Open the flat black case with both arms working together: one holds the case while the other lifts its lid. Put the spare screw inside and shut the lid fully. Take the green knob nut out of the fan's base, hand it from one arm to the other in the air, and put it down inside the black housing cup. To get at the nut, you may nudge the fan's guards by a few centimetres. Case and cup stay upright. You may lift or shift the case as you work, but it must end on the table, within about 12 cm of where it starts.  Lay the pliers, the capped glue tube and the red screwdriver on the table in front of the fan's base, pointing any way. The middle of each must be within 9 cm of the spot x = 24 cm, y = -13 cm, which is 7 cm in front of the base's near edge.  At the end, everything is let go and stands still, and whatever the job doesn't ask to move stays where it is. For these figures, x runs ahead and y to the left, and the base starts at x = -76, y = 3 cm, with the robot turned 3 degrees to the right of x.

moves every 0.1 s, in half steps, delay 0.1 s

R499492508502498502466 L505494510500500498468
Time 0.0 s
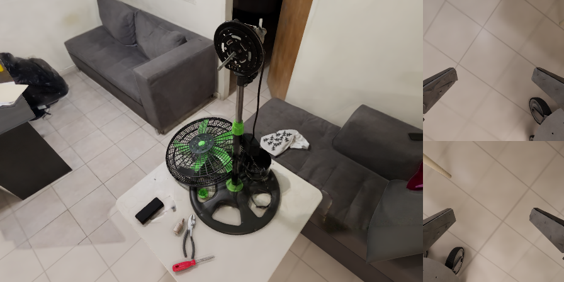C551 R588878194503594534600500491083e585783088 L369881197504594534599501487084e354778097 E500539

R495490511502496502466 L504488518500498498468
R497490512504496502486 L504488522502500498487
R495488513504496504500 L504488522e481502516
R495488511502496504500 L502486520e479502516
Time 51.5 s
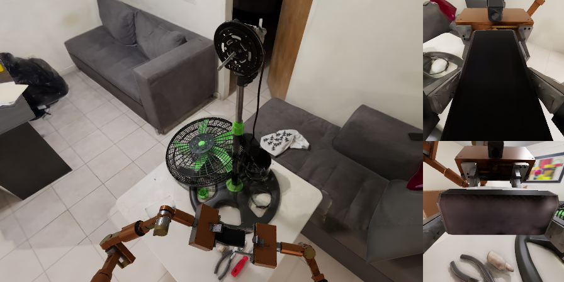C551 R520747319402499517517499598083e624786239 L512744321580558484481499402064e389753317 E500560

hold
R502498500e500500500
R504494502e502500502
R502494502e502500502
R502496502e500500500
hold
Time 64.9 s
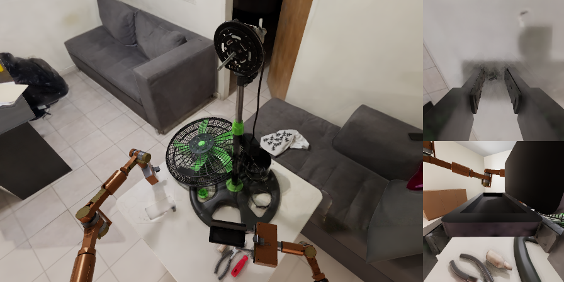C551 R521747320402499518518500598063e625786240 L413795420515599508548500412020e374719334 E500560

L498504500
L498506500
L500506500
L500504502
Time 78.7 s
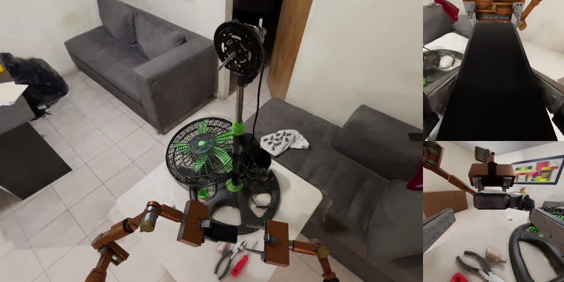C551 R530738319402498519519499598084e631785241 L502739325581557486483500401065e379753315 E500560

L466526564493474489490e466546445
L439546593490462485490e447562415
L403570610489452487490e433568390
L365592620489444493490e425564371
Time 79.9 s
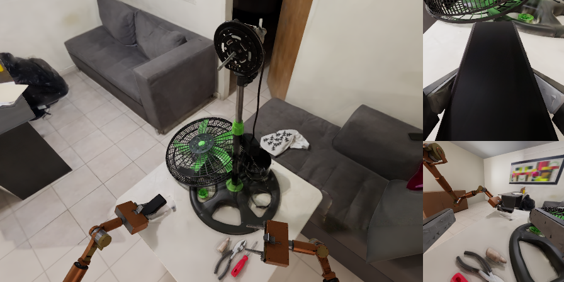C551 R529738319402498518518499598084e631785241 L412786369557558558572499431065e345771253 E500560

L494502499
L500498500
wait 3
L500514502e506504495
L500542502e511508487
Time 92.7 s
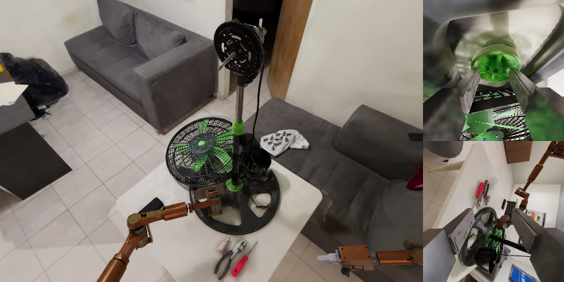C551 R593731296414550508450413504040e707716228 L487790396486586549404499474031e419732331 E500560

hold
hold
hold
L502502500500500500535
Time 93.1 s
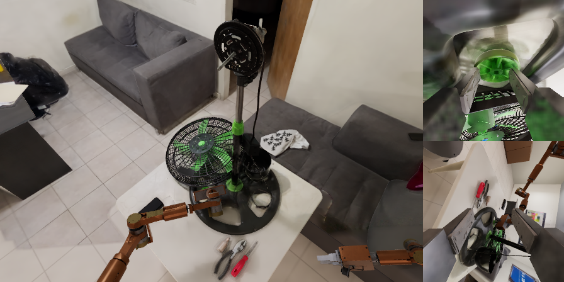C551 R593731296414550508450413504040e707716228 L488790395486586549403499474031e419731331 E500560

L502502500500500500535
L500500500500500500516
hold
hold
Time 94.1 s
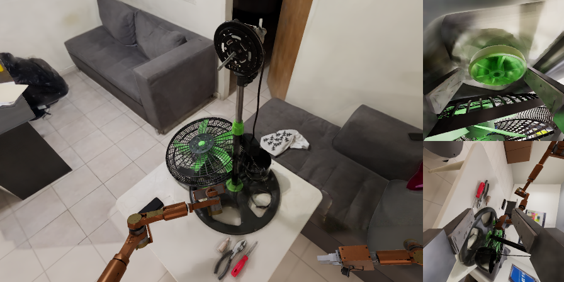C551 R593731296414550508450413504040e707716228 L487793398486586548404500473066e419732331 E500560

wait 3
L502502500500500500495
L500502500500500500495
L500500500500500500492
L502500500500500500492
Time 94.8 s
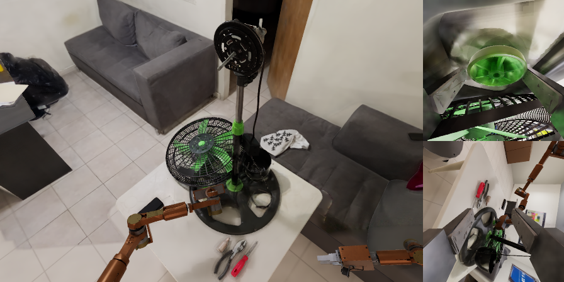C551 R593731296414550508450413504040e707716228 L487793398486586549404500474058e419732331 E500560

L500502500500500500492
L500502500500500500492
L502500500500500500492
L502500500500500500495
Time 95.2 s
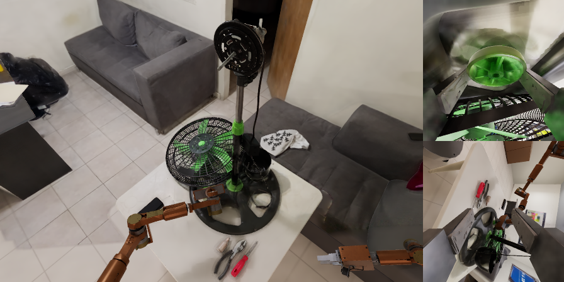C551 R593731296414550508450413504040e707716228 L487793398486586549404500474054e419732331 E500560

L500502500500500500495
L500490496500500500506
L499480492
L496478482485500495500
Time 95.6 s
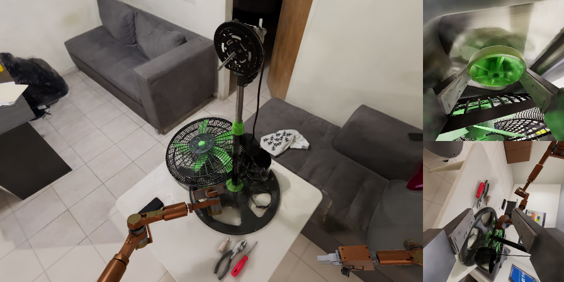C551 R593731296414550508450413504040e707716228 L487791397486586549403499474055e418731331 E500560

L496478474473500491500
L497470468471500491500
L498468460469500493500
L504446455482500496500
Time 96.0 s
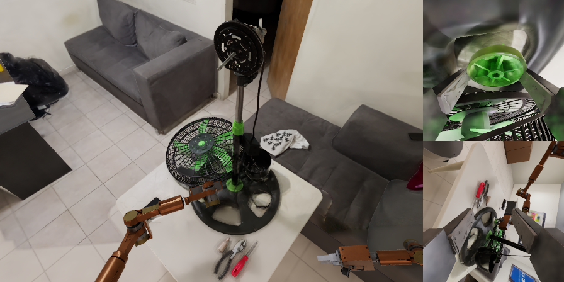C551 R593731296414550508450413504040e707716228 L486785390492596528403499474055e416728333 E500560

L510424453
L506452473
L504488496
hold
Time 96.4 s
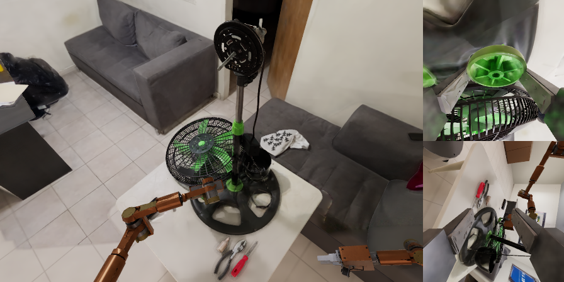C551 R593731296414550508450413504040e707716227 L487775384493596527403500474055e416725335 E500560

hold
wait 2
L510500499502504498500e498502500
L534498497507518493500e498502500
L566494492511536489500e500500500
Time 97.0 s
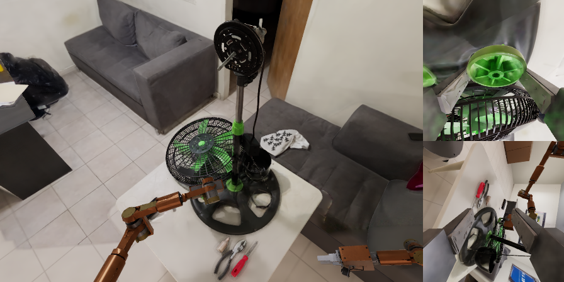C551 R593731296414550508450413504040e707716227 L490775384496596529402502479055e416725335 E500560

L597490481517552486500e502498502
L623482462523566484500e502498502
L639476439524576482500e502498502
L648470411526584477500e502498502
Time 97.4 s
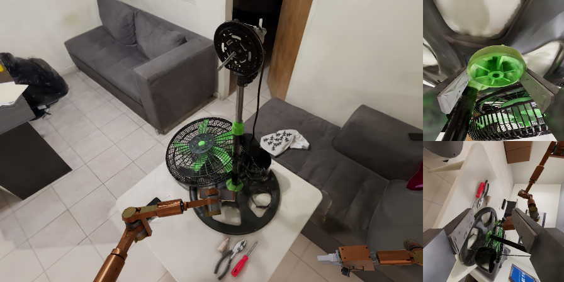C551 R593731296414550508450413504040e707716227 L516771376525589539405514529055e416724335 E500560

L647464381530588475500e500498502
L637460352530590475500e502498502
L618458330530588475500e504498502
L595458318528584475500e504498500
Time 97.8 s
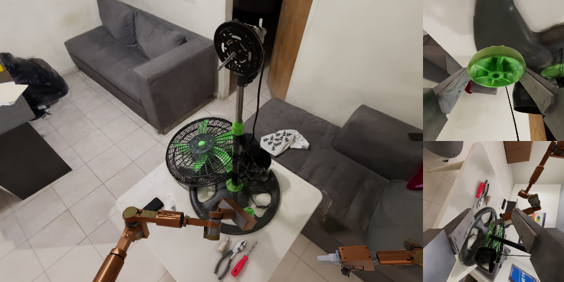C551 R593731296414550508450413504040e707716227 L546763345564572526449514585055e416724335 E500560

L567460317526576475500e502498500
L544462329520566474500e500500500
L524470355516554478500e500500500
L511476388510538483500e502500500
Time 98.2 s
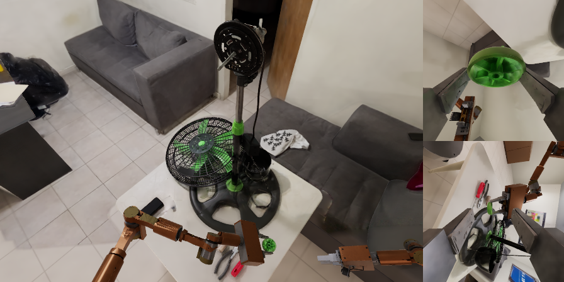C551 R593731296414550508450413504040e707716227 L557754308583556499500503600055e416723335 E500560

L502486436505522491500e502500500
L500494478502508498500e500500500
hold
hold
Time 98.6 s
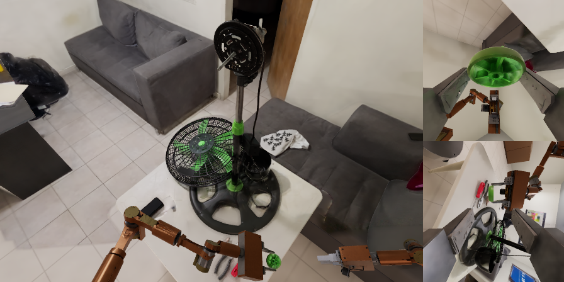C551 R593731296414550508450413504040e707716228 L557752299584553492510500600055e416723335 E500560

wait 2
B502504505
B504509511
B506513516
B507517517
B508518520
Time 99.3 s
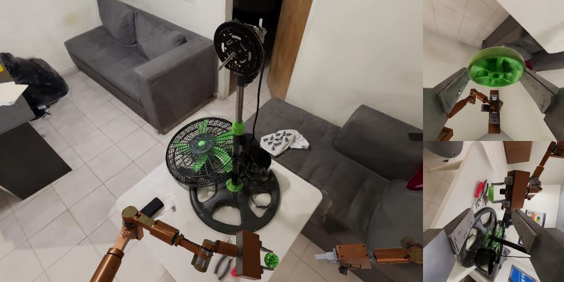C551 R589731299414550507450413503040e704716232 L553752301584553493508500600055e412723335 E500560

B508518521
B508518521
B508518521
B508518520
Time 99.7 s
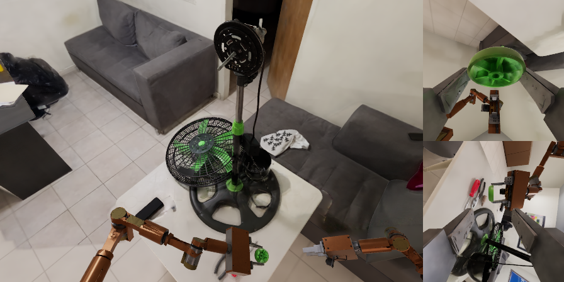C551 R580731304413550503450413501040e697716242 L543752306585553496504500600055e401723334 E500560

B508517520
B508517520
B507517520
B507517521
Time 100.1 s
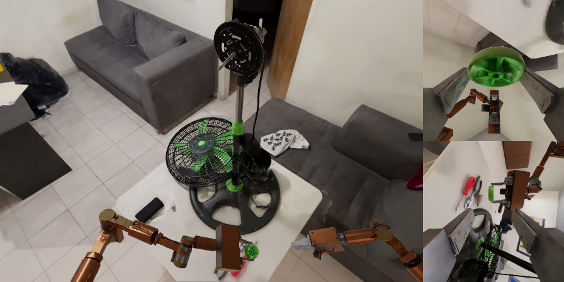C551 R570731310413550500450413499040e690716252 L534752310585553500500500600055e391723332 E500560

B507518520
B508518521
B508518521
B508518520
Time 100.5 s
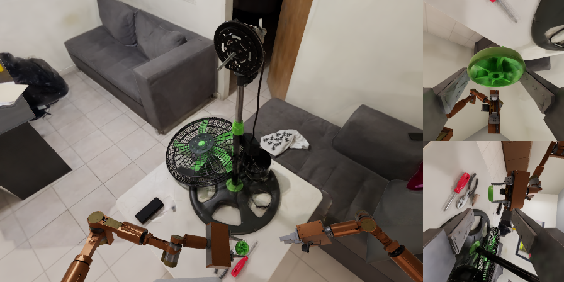C551 R560731314413550497450413497040e682716261 L524752313585553503497500600055e380723330 E500560

B508517520
B508517520
B508517520
B508517521
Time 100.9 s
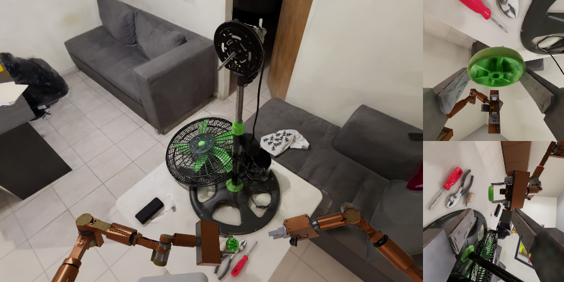C551 R551731319414550493450413495040e674716271 L514752316584553506493500600055e370723327 E500560

B508518521
B508518521
B508518520
B508518520
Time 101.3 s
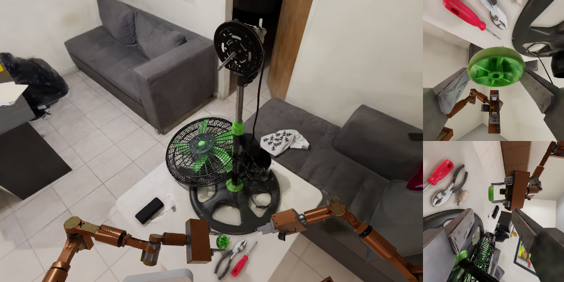C551 R540731323414550490451413493040e666716280 L504752319584553510489500599055e360723324 E500560

B508517520
B506513515
B504508510
B503504505
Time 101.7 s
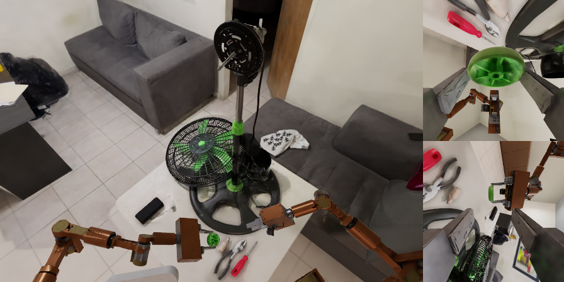C551 R531731327414550487451413492040e659716287 L495752321584553513485500599055e352723322 E500560

hold
hold
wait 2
L521490507e521492505
L572462521e572466517
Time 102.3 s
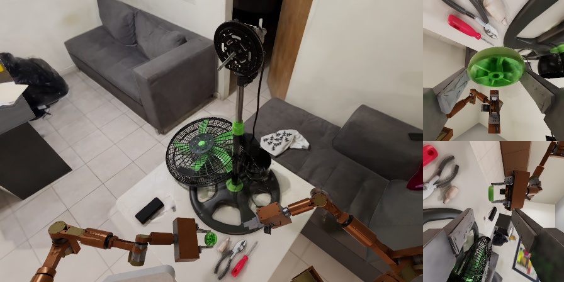C551 R530731327414550486451413491040e658716289 L495752323583554513484500599055e355720322 E500560

L623428528e624434524
L649406520e649414516
L637408504e637414504
L595436491e594442495
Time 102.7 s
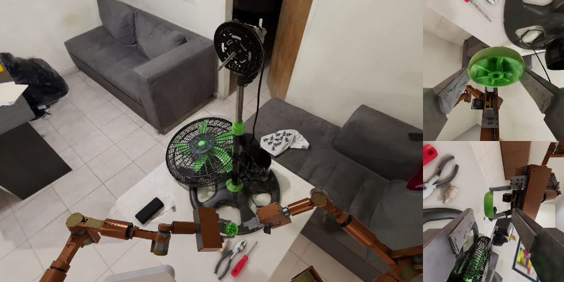C551 R530731327414550486451413491040e658716289 L523735327583554514484500599055e375709324 E500560

L538472488e539476496
L507496495
hold
hold
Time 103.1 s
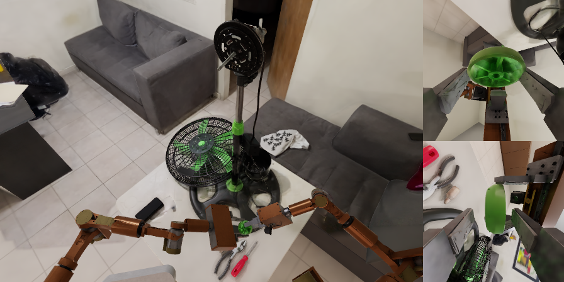C551 R531731327414550487451413492040e658716288 L529731326584553513485500599055e384704324 E500560

hold
L498504500e498502500
L492508501e490508500
L490510500e490510500
L494506501e494506501
hold
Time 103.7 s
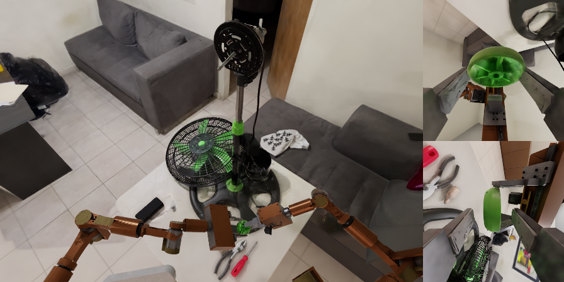C551 R531731327414550487451413492040e658716288 L527732326584553513485500599055e383705324 E500560

hold
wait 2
R500502500500500500495
R500502502500500500495
R500500502500500500492
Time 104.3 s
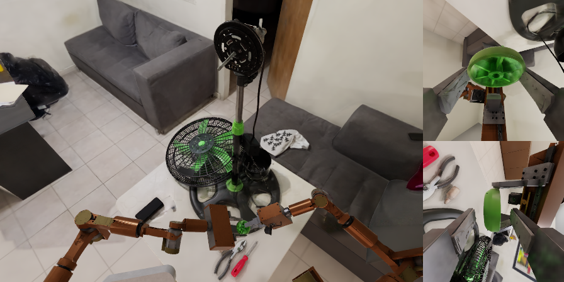C551 R531731327414550487451413492036e658716288 L527732326584553513485500599055e383705324 E500560

R500500500500500500492
R500502500500500500492
R500502500500500500492
R500500500500500500492
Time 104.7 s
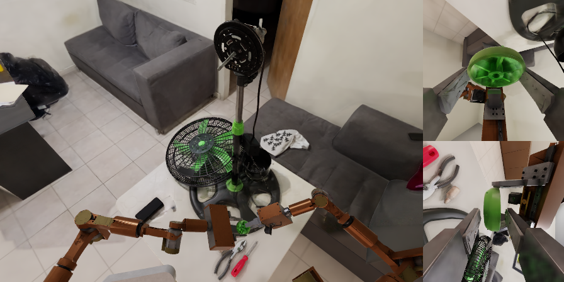C551 R531731327414550487451413492023e658716288 L527732326584553513485500599055e383705324 E500560

R500500500500500500492
R500502500500500500492
R500500500500500500492
R500500500500500500493
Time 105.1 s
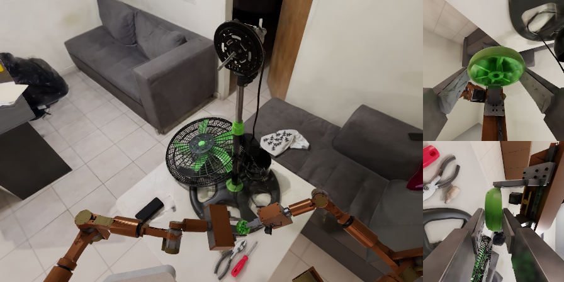C551 R531731327414550487451413491016e658716288 L527732326584553513485500599055e383705324 E500560

R500500500500500500495
R500500500500500500495
R500502500500500500506
hold
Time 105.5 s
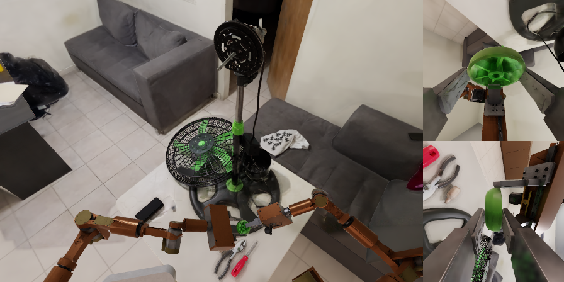C551 R531731327414550487451413491016e658716288 L527732326584553513485500599055e383705324 E500560

hold
hold
L500500500500500500524
L500500500500500500524
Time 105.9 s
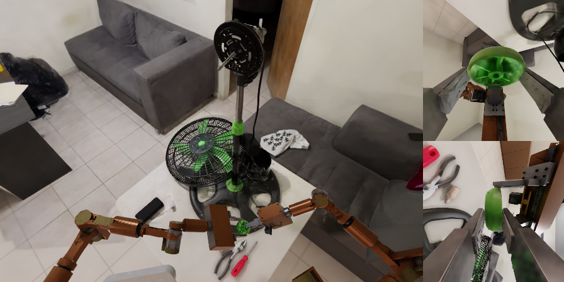C551 R531731327414550487451413491016e658716288 L527732326584553513485500599070e383705324 E500560

L500500500500500500508
hold
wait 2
L464474495
L427448489
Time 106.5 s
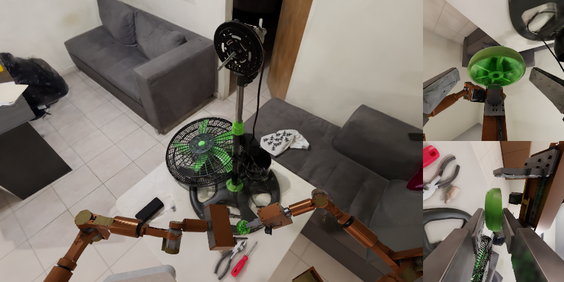C551 R531731327414550487451413491016e658716288 L524731325583554513485500599078e379703325 E500560

L417440489
L416440493
L450466494e454468509
L488492500e485482504
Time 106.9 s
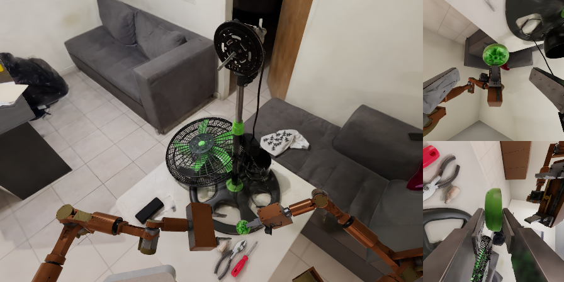C551 R531731327414550487451413491016e658716288 L509719323584553513485499599078e368699328 E500560

hold
hold
hold
R507502509499504496500e502492500
R529508535498510490500e508472499
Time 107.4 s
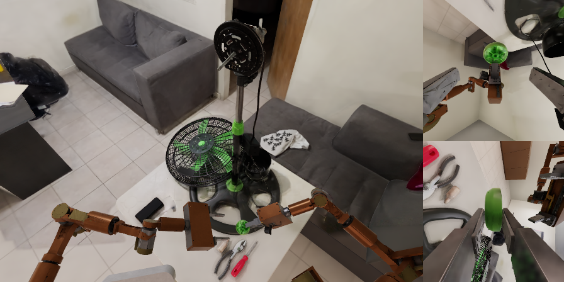C551 R531731328415550487450414492016e659713288 L509719323584553513485499599078e366697328 E500560

R562514568495518481500e515444496
R592516597492528470500e519418497
R619512620492536462500e516396502
R639500635492538458500e508376513
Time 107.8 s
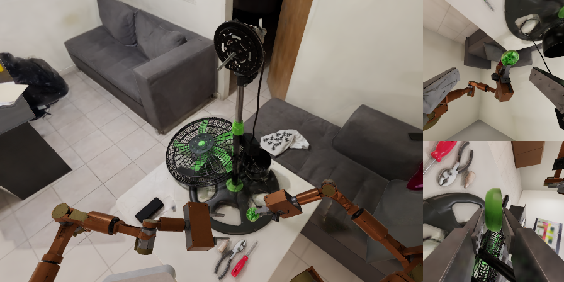C551 R550733348425566501434425508016e661698290 L509719323584553513485500599078e366697328 E500560

R648484644493540454500e495360530
R645462650493542452500e477352547
R625454647491542452500e455356570
R592436650495538455500e431366591
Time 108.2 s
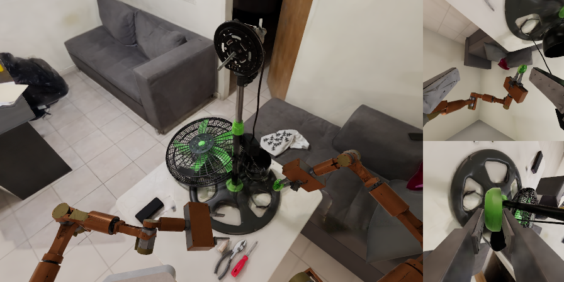C551 R581726380456588516419453535016e656670299 L509719323584553513485500599078e366697328 E500560

R555436646494534459500e408386609
R513448640493532465500e388412623
R472468629492528472500e376444627
R440498612487526476500e365474627
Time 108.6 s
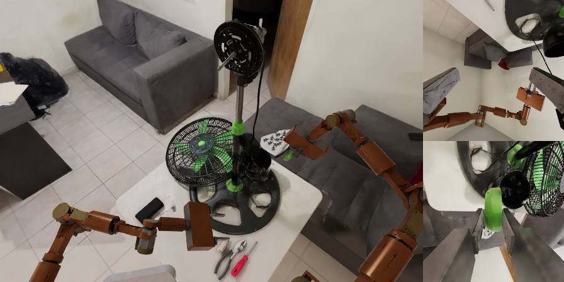C551 R585714410484597519422476557016e635651322 L509719323584553513485500599078e366697328 E500560

R417524593487522482500e360502622
R404548570486520488500e369526606
R403568550483518491500e377542590
R415578529483516493500e392552570
